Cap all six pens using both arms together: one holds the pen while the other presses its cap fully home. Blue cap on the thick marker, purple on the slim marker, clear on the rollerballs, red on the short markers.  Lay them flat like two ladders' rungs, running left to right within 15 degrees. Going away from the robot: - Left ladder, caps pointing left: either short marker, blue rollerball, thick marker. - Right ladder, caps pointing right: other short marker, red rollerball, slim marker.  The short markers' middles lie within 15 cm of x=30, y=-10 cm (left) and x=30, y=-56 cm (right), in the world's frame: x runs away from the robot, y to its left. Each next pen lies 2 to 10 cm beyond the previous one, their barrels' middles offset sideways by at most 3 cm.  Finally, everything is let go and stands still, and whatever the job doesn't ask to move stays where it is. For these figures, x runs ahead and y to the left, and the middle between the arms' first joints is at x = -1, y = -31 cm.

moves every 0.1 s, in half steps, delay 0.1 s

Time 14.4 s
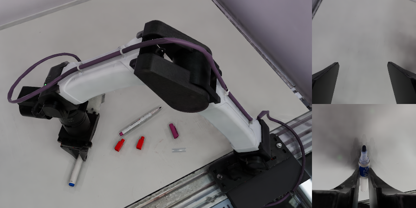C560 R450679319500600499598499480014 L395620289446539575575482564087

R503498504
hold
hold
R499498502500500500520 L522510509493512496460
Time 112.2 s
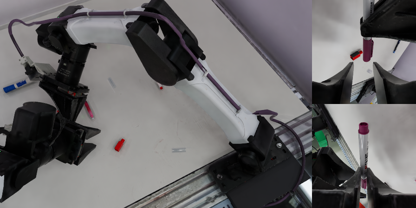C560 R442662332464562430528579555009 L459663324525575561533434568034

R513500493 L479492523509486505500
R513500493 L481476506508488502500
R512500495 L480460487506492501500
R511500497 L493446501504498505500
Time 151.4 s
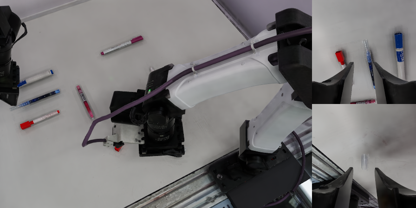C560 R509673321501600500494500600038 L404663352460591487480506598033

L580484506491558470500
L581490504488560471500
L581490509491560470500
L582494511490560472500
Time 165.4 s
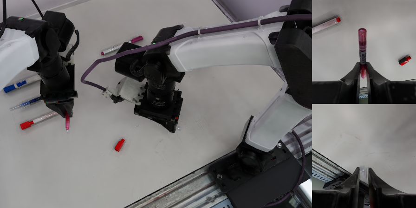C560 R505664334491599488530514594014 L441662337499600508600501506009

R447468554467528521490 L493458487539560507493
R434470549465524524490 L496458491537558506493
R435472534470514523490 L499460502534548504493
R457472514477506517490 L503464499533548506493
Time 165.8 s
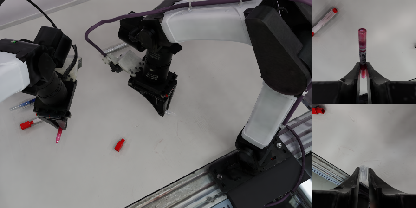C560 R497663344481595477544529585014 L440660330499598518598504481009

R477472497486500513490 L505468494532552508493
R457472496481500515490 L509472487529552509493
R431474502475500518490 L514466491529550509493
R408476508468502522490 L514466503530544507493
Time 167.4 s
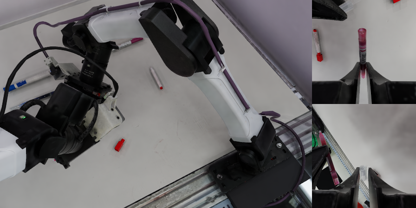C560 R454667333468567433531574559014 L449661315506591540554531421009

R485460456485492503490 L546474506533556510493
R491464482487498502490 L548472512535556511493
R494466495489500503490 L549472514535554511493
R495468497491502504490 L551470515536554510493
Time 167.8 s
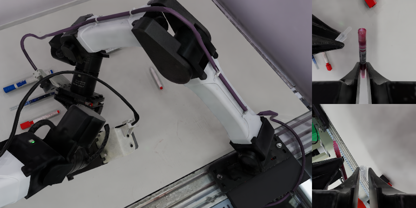C560 R452666327471565430528576559014 L455662312511589545529541413009

R496470495491502504490 L552470516536554510493
R495472497491502504490 L552470516537554511493
R496476500494502503490 L556468518538554509493
R497484501 L558468519538554509493
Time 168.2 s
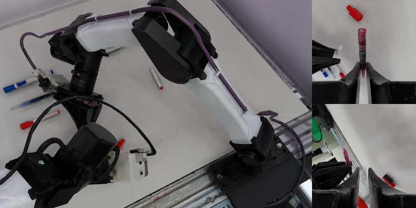C560 R452663327470562428528578555014 L461663310516585550502550414009

R502492501 L560466520540552510493
L562464523540552510493
L564464524541550508493
L551464527534538504493
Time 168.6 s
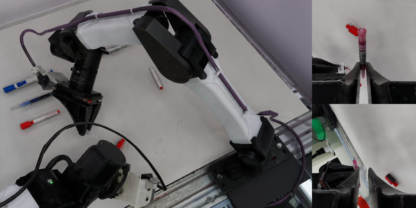C560 R452662327469561427528579554014 L468663310523580555477559423009

L542470531525524500493
L536472535520514497493
L533478535513508496493
L533476535512508495493
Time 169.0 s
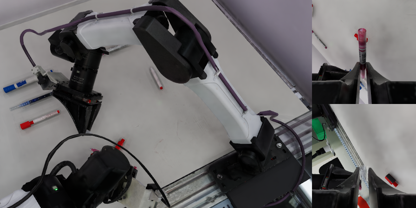C560 R452662327469561427528579554014 L471664312526578557468563429009

L535470536513506493493
L540462541515506490493
L543460543515504488493
L536460539514504487493
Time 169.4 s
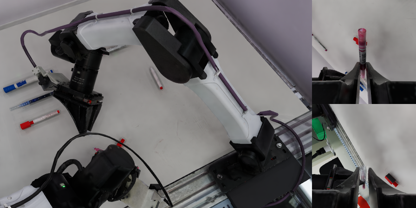C560 R452662327470561427529579554014 L473665313525578557466562429009

R498498504 L532460535513504489493
R499498502 L527460530513504489493
R499498502 L528460528513504489493
L528460528511504488493
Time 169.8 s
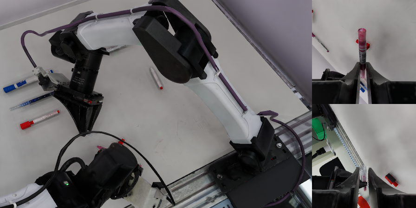C560 R452662326470561427529579554014 L474665314526578557466563430009

L526462527511504488493
L525466525510502489493
L516476517506502492493
L505488507
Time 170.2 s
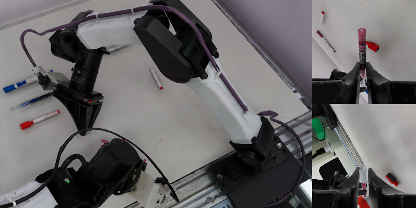C560 R452662327469561427528579554014 L477661317530574561468568434009

hold
hold
hold
hold
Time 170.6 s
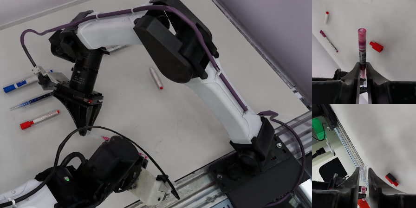C560 R452662327469561427528579554014 L477660317530573561468568434009

hold
hold
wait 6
L496502498
L496504498
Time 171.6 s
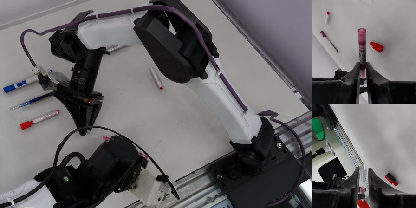C560 R452662327469561427528579555014 L477660317531573561468568434009

L496506498
L496504498
L496504498
L495510497
L495516497
L495518497
L496516495
L500512500
L504506502
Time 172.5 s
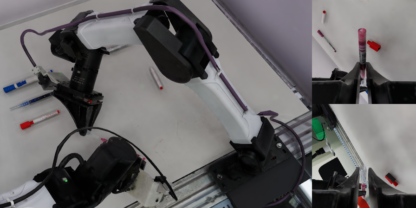C560 R452662327469561427528579555014 L476661317530574560468567433009

L504506502
L504506502
L504506502
L502506501
L502506501
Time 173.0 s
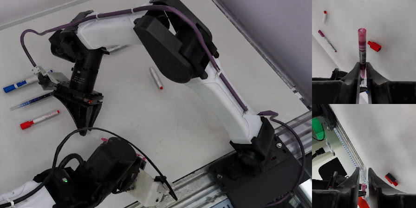C560 R452662327469561427528579555014 L476661317531573561468568434009

L500508500
L500506500
L498508499
L498506499
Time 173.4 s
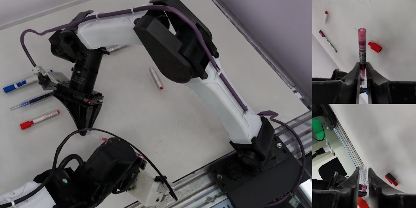C560 R452662327469561427528579555014 L477661317531573561469568434009

L498504499
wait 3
L499500497
L498498495
L498498495
L497498496
L499498497
L499496497
L499496497
L499496497
L499496497
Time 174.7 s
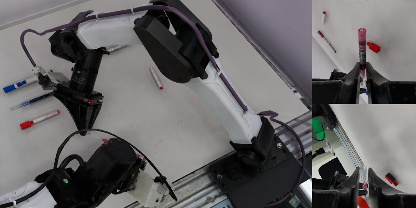C560 R452662327469561427528579555014 L476662317530574560468568434009

L499496497
L501494498
L501494498
L502494501
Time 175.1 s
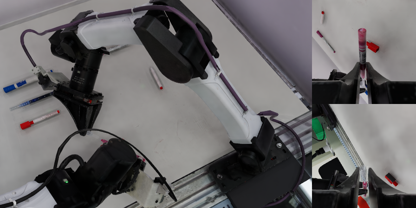C560 R452662327469561427528579555014 L476662317530574560468567433009

L502496501
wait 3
L502498501
L502496501
L502496501
L501496503
L501496503
L502496501
L502496501
L502496501
L501496503
hold
hold
L504498502
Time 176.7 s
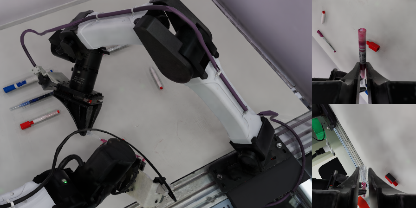C560 R452662327469561427528579555014 L476662317530574560468568434009

L504496502
L504496502
L504496502
L503496504
L501498503
L501498503
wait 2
L497498505500496500493
L492498507
L487500511500494500493
L481504510500492500493
L477504513500490500493
L477504513500490500493
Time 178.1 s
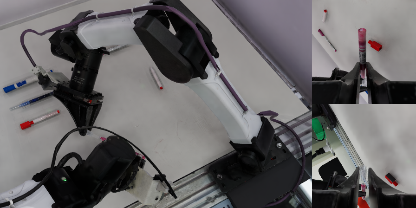C560 R452662327469561427528579555014 L475661318530573561469568433009

L481504510499492502493
L482504509499494502493
L485504508
L487502507
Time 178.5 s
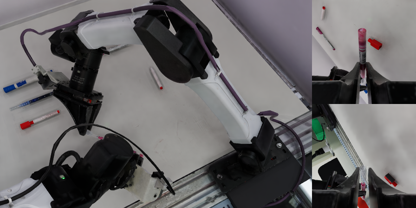C560 R452662327469561428528579555014 L474661318529574561471568432009

L488502505
L490502506
L490502506
L494502503
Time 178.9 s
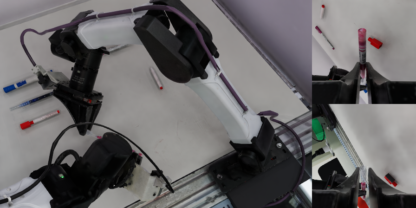C560 R452662327469561428528579555014 L474661319529574561471567432009

L495502502
L497502501
L497502501
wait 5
L481502506502504501493
L464500513502508501493
R515498492496500491490 L447500520504500505493
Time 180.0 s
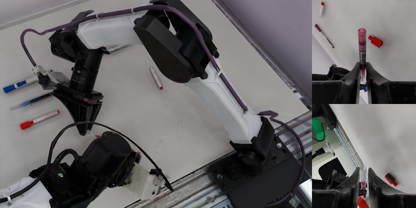C560 R452662327469561427528579555014 L471661320526574562471567432009

R529494484490500484490 L444494520506496505493
R551490472485500472490 L439488522511486510493
R571486460480500460490 L421484526514476516493
R584482451476500451490 L403482530516468522493
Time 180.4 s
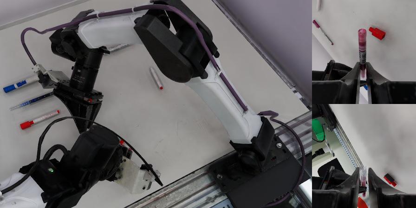C560 R452662328468561428527579554014 L468661322527574562470567433009

R600478439472498442490 L384480532519460528493
R599478441472498442490 L385480530517460527493
R596478442473496443490 L388480529517460527493
R577484452478496455490 L410486521514470521493
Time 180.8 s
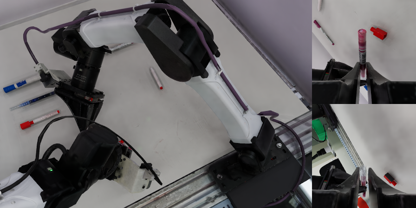C560 R452662328467560427528580553014 L468661323527573562470568433009

R560490464485498465490 L434490515510478515493
R557490464485498465490 L434490515510478515493
R544492471490498472490 L450494510508484511493
R534496477493498478490 L462496503505490507493
R525496482495498484490 L473498500504494505493
R519498485498498487490 L481500497503498504493
R514498487498498490490 L485500494501500503493
R510500489498498490490 L490500493
R506500492499498493490 L497502489500502500493
R501500494501498494490 L502502488
R497500496 L507502486498504499493
R494502499502498496490 L512502481499506497493
R494504499 L511504483497506496493
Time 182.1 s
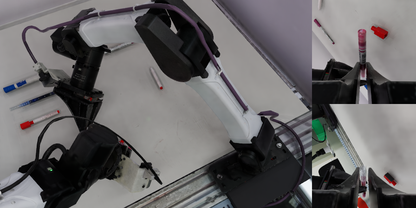C560 R451661328468561428527579555014 L467661323526573563471568433009

R497504496 L512504481497506496493
R497504496 L514504482496508495493
R497506496 L514504482496508495493
R497506496 L514504482496508495493
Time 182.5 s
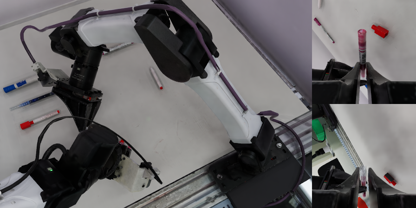C560 R451661328468561428527579555014 L467661323525573563471568433009

R497506496 L514504482496508495493
R497506496 L514504482496508495493
R498504499 L511504483497508496493
R497504501 L512506486496506498493
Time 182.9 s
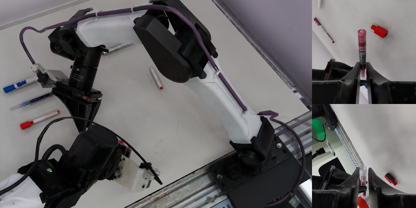C560 R452661327469561427528579554014 L467661322526573563471568433009

R498504504 L509504491496506498493
R496504507 L509504496
R496502507 L506504497
R496502507 L506504497
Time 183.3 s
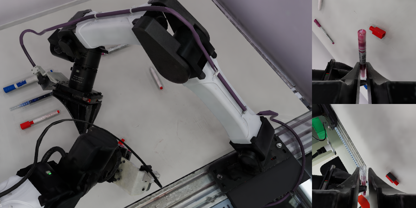C560 R452661327471561426529579554014 L468661321527573563471568433009

R495502506 L506504497
R495502504 L506504497
R494502503 L506504497
R494500503 L506502497
R494500503 L505502498
R494500503 L505502498
R494500503 L505502498498502499527
R494500503 L505502498499502497527
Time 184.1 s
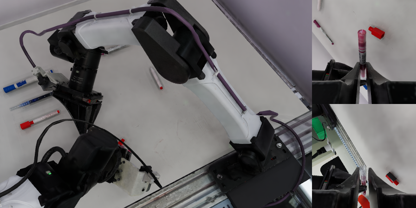C560 R452662327471561427530579554014 L468661321527574562470568433010

R494500503 L505502498501502498523
R506496497 L485498510505494503500
R514496491495500493490 L476496517506488505500
R515496492495500493490 L476494517506488505500
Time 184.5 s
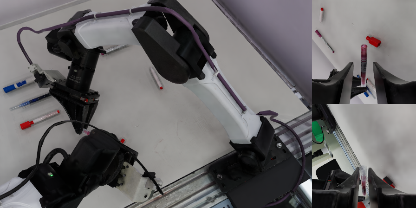C560 R449662328468562429526579556014 L472662319534574558468567433034

R514496491495500493490 L480496512506490505500
R513496493496500495490 L477480497504490505500
R512496495496500495490 L473466482504492505500
R509498496 L483462473495490497500
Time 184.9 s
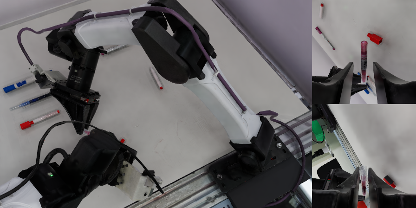C560 R450662328469562428527579555014 L470660320530573561469568434034

R506498497 L490464468483484493500
R500498518501512489490 L496484473479486493500
R495498540503524481490 L503494481482490495500
R496498559506534471490 L505498487488494496500
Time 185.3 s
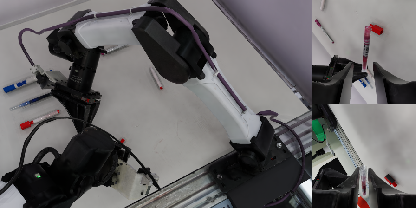C560 R451662328469562428532578553014 L468656317528575560474566430034

R499500572510540469490 L506500489492496498500
R504500574511544465490 L508496493495498497500
R510504571511544465490 L510494494496498495500
R513500570511544465490 L511492497
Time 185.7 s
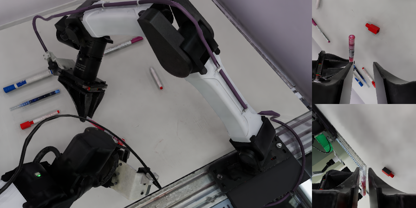C560 R452662338466569436554570546014 L467656316527577558475564427034

R516496569513546466490 L508492497
R518492568514546469490 L510498503488490494500
R521488567514546469490 L510506507478480491500
R524482567515546472490 L511514513471470487500
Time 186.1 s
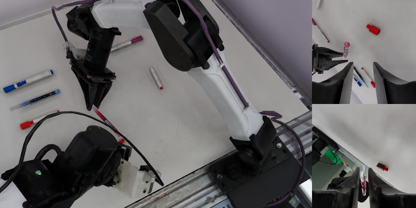C560 R456664348467576444574558534014 L469654316528577557480563425034

R526478568517548473490 L506528510466464487500
R528478567517548473490 L497538505461462489500
R529478565516548474490 L491536504461458489500
R529482565516550474490 L490534506461456489500
